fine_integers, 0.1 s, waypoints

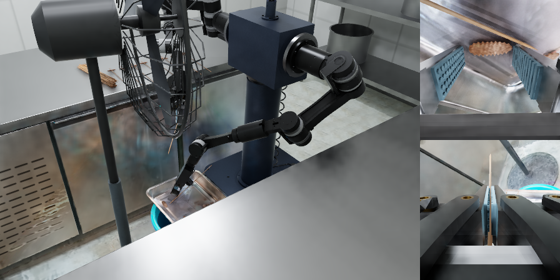R 417 -30 742, 40 68 -61, 31 -73 -61, 1. L 455 -59 343, 33 -29 -90, 70 71 3, 52. Camera 1024 1099 1522, -46 -69 -56, -83 56 0
41686,-3004,74187,-23014,-1814,-6528,126,45518,-5947,34335,10290,24989,-2008,5233

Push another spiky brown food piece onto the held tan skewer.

41659,-3031,74130,-23011,-1820,-6525,0,45518,-5946,34334,10214,24977,-2141,5222
